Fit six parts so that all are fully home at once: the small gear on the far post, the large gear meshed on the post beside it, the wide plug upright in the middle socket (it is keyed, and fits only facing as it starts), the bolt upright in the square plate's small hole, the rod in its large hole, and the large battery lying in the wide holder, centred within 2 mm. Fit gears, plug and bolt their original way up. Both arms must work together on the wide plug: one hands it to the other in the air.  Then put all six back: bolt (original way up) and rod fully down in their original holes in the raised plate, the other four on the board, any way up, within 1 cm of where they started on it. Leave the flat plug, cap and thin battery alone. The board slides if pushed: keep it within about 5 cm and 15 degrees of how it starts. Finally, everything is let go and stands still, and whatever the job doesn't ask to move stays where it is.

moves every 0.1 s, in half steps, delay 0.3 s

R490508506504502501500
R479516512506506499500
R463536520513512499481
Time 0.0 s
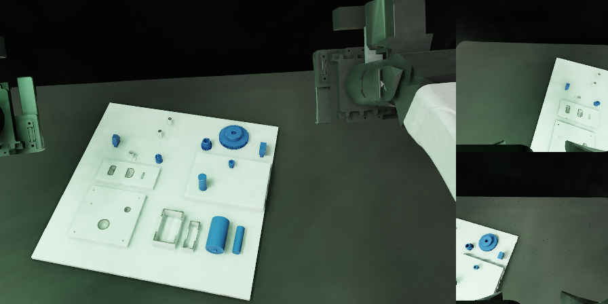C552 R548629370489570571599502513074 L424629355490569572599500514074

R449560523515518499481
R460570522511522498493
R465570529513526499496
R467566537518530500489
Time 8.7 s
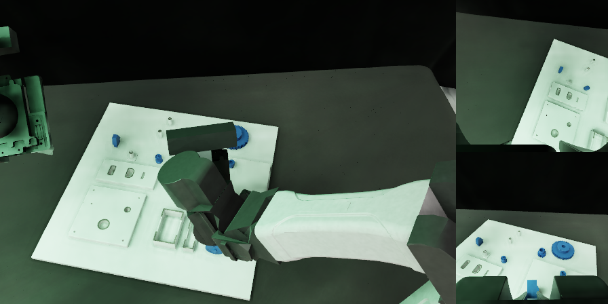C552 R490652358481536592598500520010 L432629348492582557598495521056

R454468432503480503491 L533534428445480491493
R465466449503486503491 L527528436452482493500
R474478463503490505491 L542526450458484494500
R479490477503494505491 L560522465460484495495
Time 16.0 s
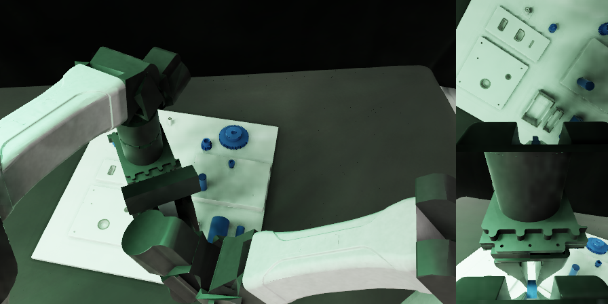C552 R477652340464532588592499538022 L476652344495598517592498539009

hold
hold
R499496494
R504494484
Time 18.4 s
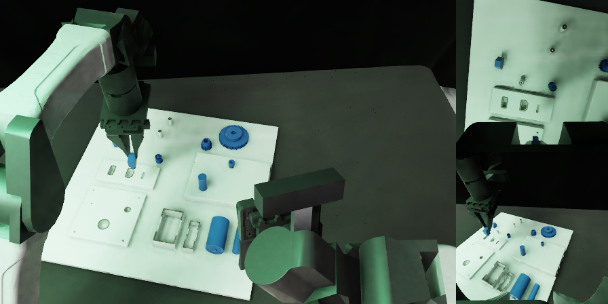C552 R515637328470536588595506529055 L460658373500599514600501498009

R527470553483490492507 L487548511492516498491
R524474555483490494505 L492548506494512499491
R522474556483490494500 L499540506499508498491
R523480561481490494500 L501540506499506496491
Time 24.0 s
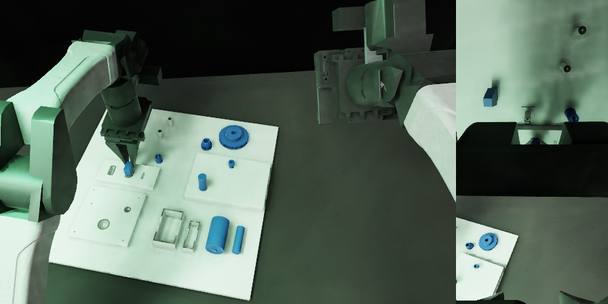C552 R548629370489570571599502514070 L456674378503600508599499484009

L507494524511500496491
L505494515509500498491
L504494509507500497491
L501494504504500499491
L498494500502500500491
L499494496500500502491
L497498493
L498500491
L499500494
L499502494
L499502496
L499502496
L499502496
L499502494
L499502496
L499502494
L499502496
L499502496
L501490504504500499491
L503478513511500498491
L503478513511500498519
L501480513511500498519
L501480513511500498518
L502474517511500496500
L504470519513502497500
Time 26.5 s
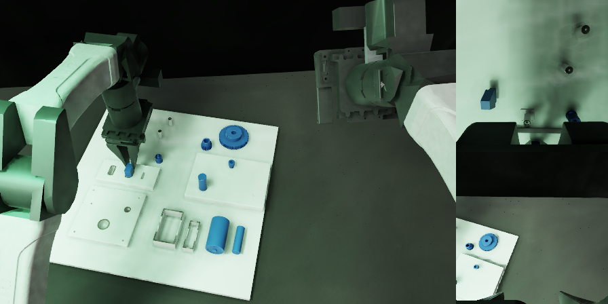C552 R548629370489570571599502514070 L456675378502600507599499485020

L504470519513502497500
L504470519513502497500
L503462515511502498500
L503454513509502498500
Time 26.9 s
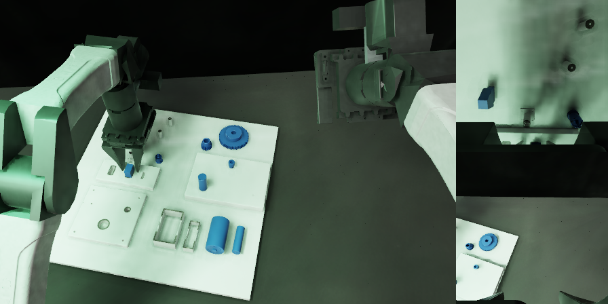C552 R548629370489570571599502514070 L456676378502600506599499485028

L502434509506500499500
L498416500502500500500
L507412489498502500500
L515420481496504501500
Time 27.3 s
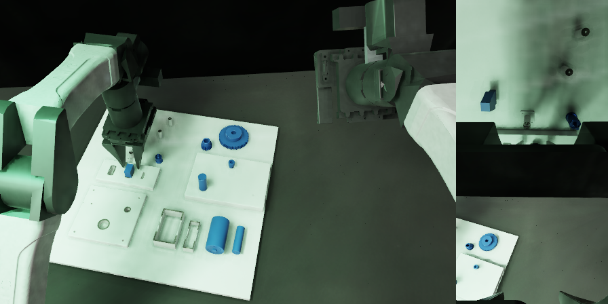C552 R548629370489570571599502514070 L457674380503600509599499485028

L539444484500510498500
L564468490507514496500
L558490487503512497500
L566492501514514493510
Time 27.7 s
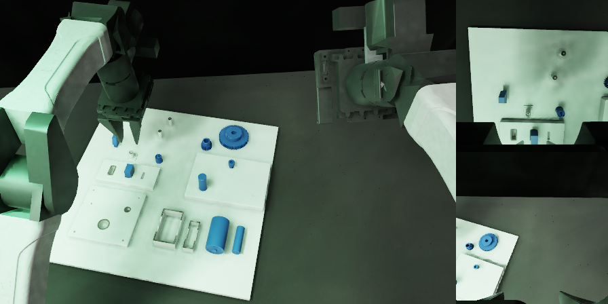C552 R548629370489570571599502514070 L458660384505598518599498485028

L570488518523512489510
L566484526527512488505
L577480538534512485506
L589480541537514484507
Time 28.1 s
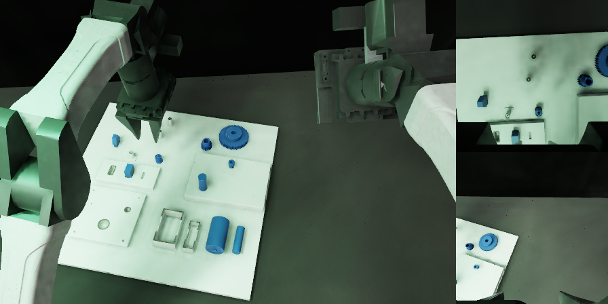C552 R548629370489570571599502514070 L467659383507598520597498477036

L582484535534514485505
L584484538534514485500
L585484542536514486500
L575482540534512485500
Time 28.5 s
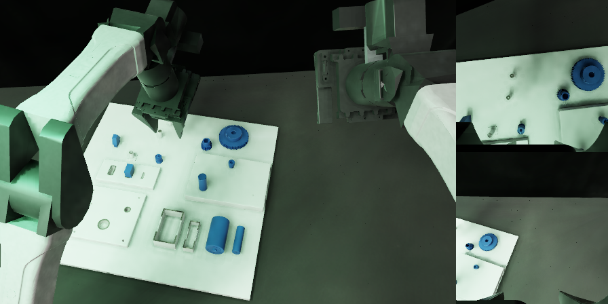C552 R548629370489570571599502514070 L478659387513594533595497470047

L579482541536514486500
L583484540538516486500
L573482539536514488500
L570494537533514489500
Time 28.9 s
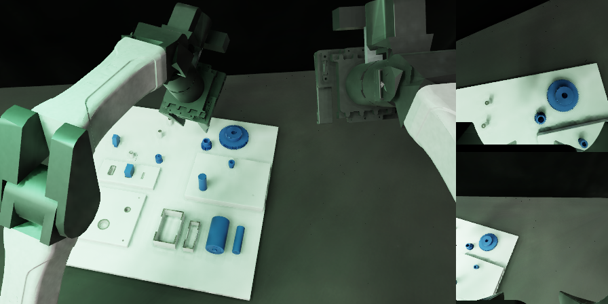C552 R548629370489570571599502514070 L490660391521587545593497463046

L558502532531512491500
L545508527527512492500
L530514519519508496500
L519510517515506497500
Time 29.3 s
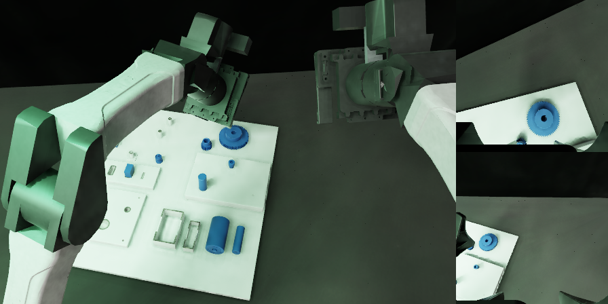C552 R548629370489570571599502514070 L501661395529578555590497456046

L513510515513506499500
L508518508508506502500
L506524501505506503500
L504522499503504503500
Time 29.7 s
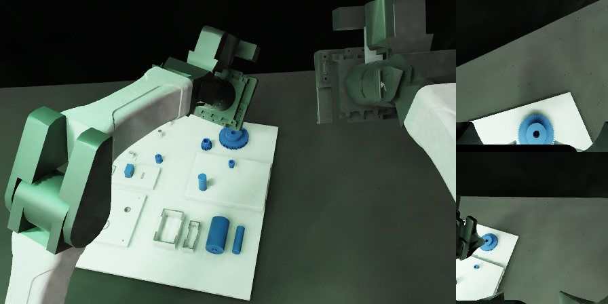C552 R548629370489570571599502514070 L505664398534573560589497454046

L503528497501504504500
L503528497501504504500
L503530497501504504500
L501532494499504506500
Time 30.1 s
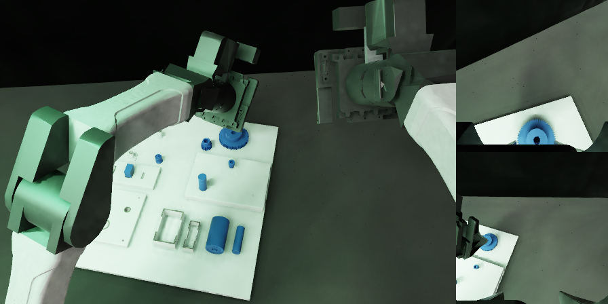C552 R548629370489570571599502514070 L506666399535571562589497454046

L502528492499504506500
L501524494499504506500
L500524492497504505500
L500526492497504505500
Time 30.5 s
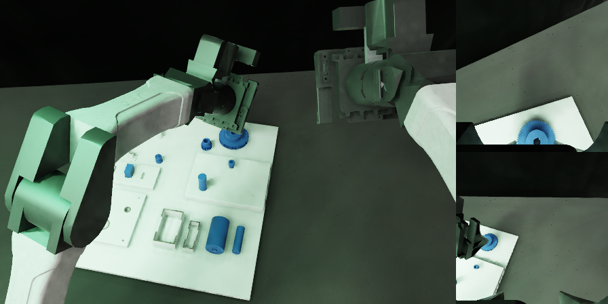C552 R548629370489570571599502514070 L506667399535570563589497454046

L500526492496504507500
L500524492497504505500
L499522494497502505500
L497520495
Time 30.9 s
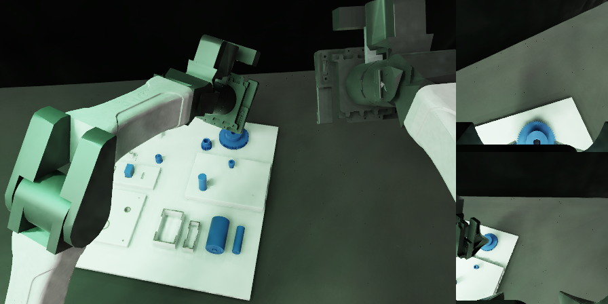C552 R548629370489570571599502514070 L506667400535569563588497453046

L497516497
L496516499
L496514499
L496508499
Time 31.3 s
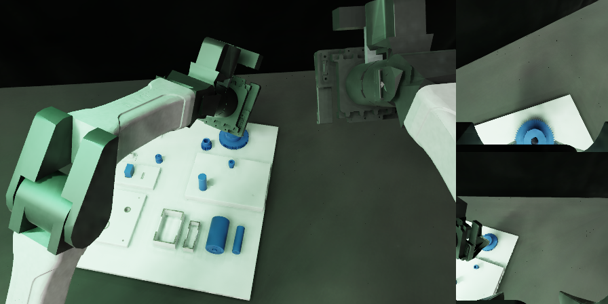C552 R548629370489570571599502514070 L507668399535570562588498452046

hold
hold
hold
L500502500
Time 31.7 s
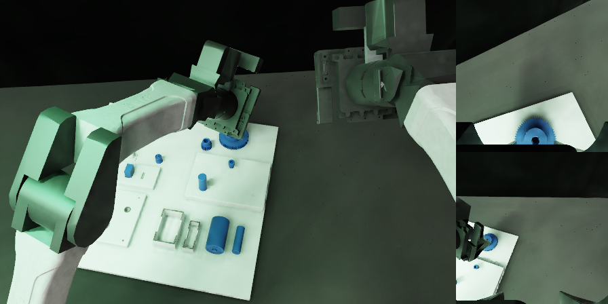C552 R548629370489570571599502514070 L506670399534571562588499452046

L502506500
L503512503
L503518503
L505522505
L506516508
L508512508
L508510510
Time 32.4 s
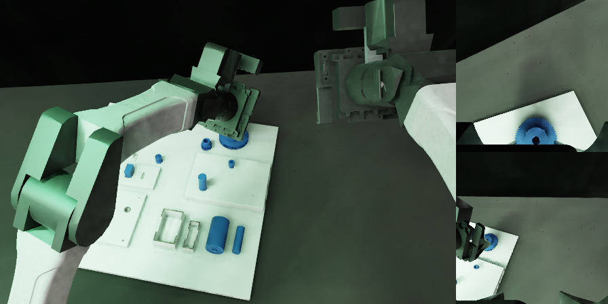C552 R548629370489570571599502514070 L506672399534572561588499452046

L508504510
L508500508
L508498508
L507496506
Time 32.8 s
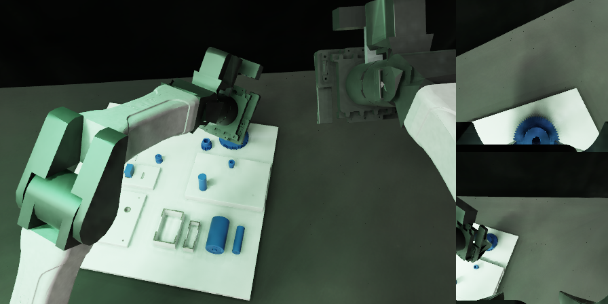C552 R548629370489570571599502514070 L506675399533573560588499452046

L507498506
L505498503
hold
hold
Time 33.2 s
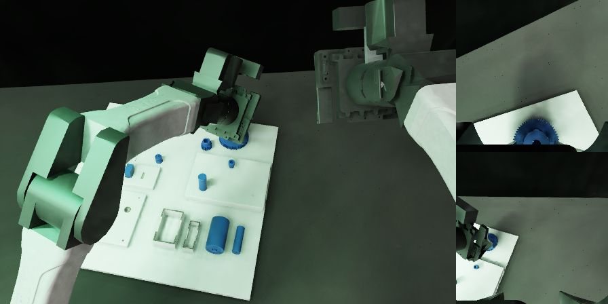C552 R548629370489570571599502514070 L507675399534572561588499452046

hold
hold
hold
L500498500500502498460
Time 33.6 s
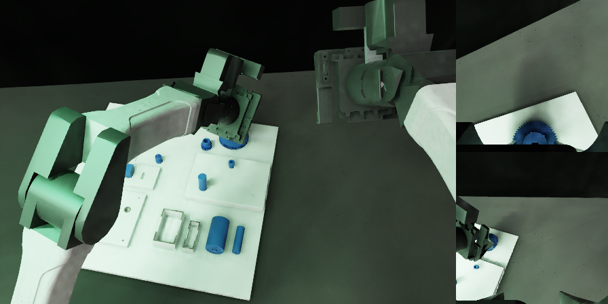C552 R548629370489570571599502514070 L507675400534571561588499452046

L500498500500502498460
L500500500500502498468
L498500500498502500471
L499500498498500500471
L498500500500500500471
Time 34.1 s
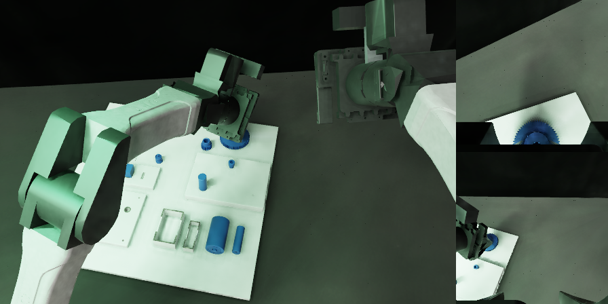C552 R548629370489570571599502514070 L507675400534571562588499452030

L498494500
L498488500
L498472500
L498454500
L497436497
L498418500
L498404501
L498394501
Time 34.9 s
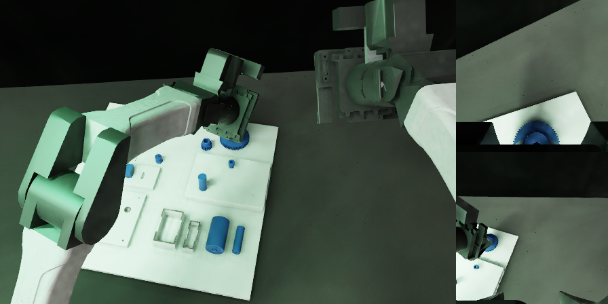C552 R548629370489570571599502514070 L507674399534572561588499452030

L477394503504494499490
L455396500504492499490
L429406498505486497490
L406408505507482496490
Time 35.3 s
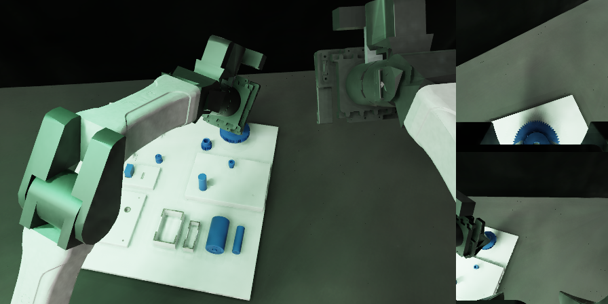C552 R548629370489570571599502514070 L507669400533573560588499452030

L400418506507480496490
L398436505507480497490
L403452500507482497490
L408458499507484497490
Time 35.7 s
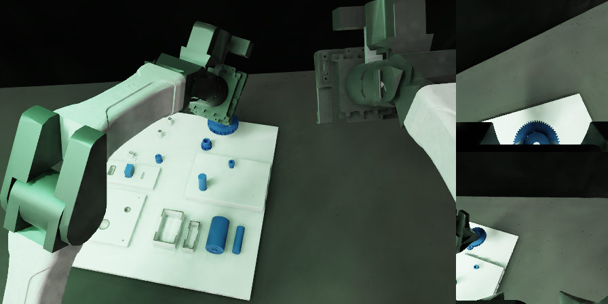C552 R548629370489570571599502514070 L499662400530573562590499457030

L408456505512482494490
L409452514514482493490
L421446514516484493490
L439458517518488494490
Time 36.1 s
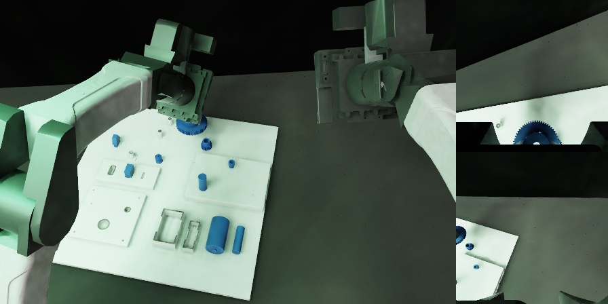C552 R548629370489570571599502514070 L484663399523575562594499466030

L458468515518492494490
L473474512515494495490
L485476513515498495490
L490472516515498495490
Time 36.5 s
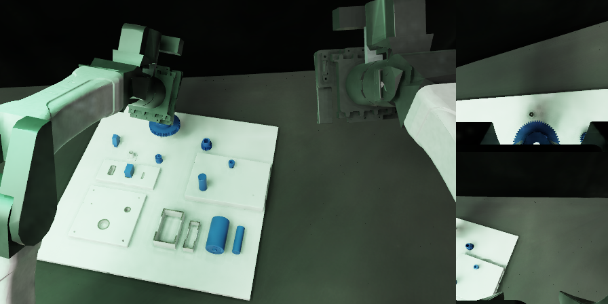C552 R548629370489570571599502514070 L471665400518574564597499474030

L494472515515498495490
L494472515513498495490
L492474515513498497490
L493472513511500496490
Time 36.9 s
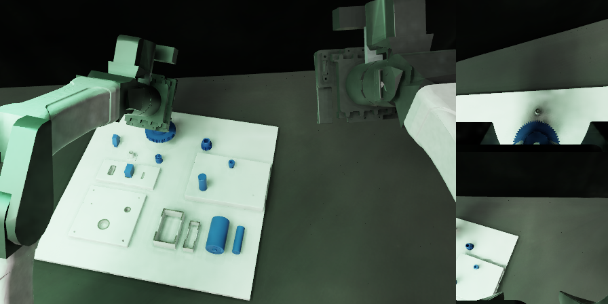C552 R548629370489570571599502514070 L469669400517574565597499475030

L493478511509500496490
L491482510509500498490
L492484508507498497490
L492484506507500497490
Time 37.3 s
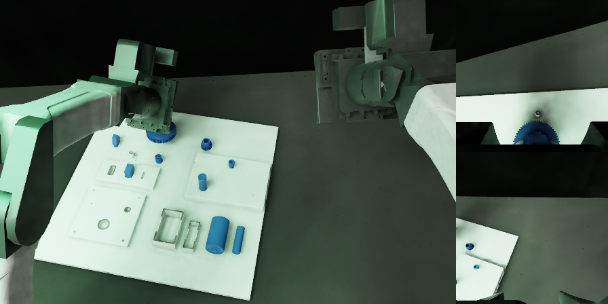C552 R548629370489570571599502514070 L469670400517572567597499475030

L492482506507500497490
L492482506
L491482504
L491482504
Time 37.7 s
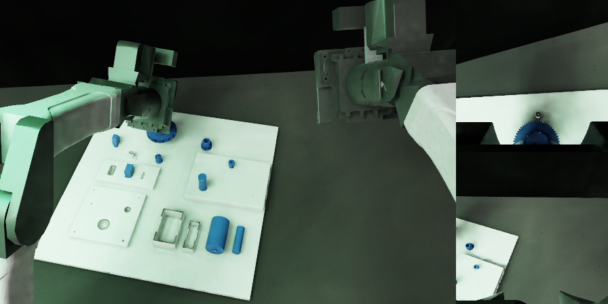C552 R548629370489570571599502514070 L469670401518571568597499475030

L491482502
L491482502
L494484501
L496484501
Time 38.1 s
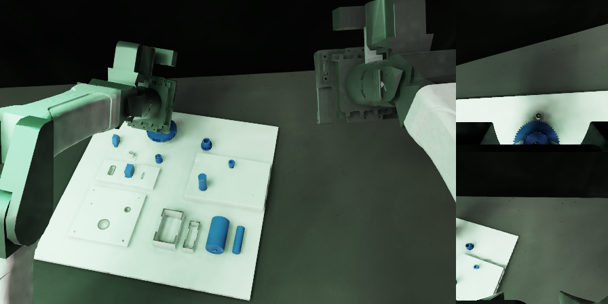C552 R548629370489570571599502514070 L469670401518570569597499476030

L501480502
L504480501
L504484501
L502490500
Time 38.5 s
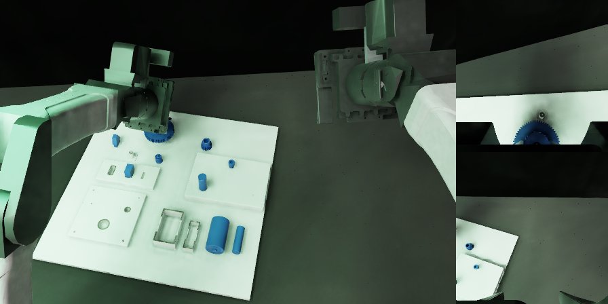C552 R548629370489570571599502514070 L468670401518570569597499476030

hold
L502504499
hold
hold
